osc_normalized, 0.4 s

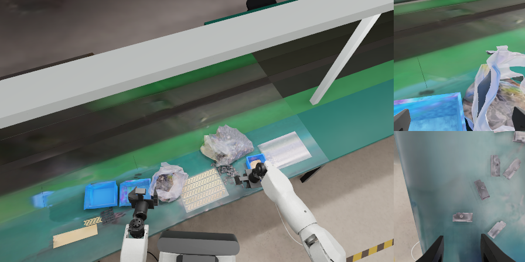R 548 -253 39, -6 24 -97, 96 27 1, 33. L 449 262 175, 92 3 -38, 2 -100 -1, 89. Camera 78 9 1430, 49 2 -87, 6 -100 1

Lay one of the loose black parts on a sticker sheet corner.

[0.010, 0.042, -0.045, 0.009, 0.004, 0.018, 0.26, 0.000, 0.000, 0.000, 0.000, 0.000, 0.000, -0.98]
